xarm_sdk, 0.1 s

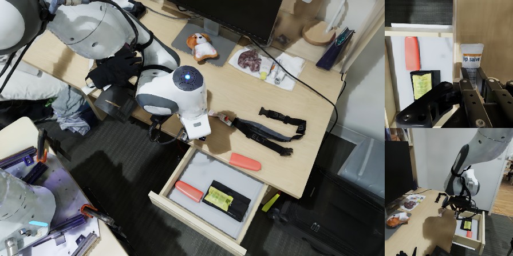R 520 -125 58, 8 2 -100, 94 33 8, 14. Camera 231 -433 931, 30 34 -89, 74 -67 0
arm.set_servo_cartesian([520.1, -125.4, 57.7, 175.2, 0.5, 109.2])
arm.set_gripper_position(139)

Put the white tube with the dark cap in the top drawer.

arm.set_servo_cartesian([482.4, -148.0, 67.3, 172.3, 0.1, 109.2])
arm.set_gripper_position(0)
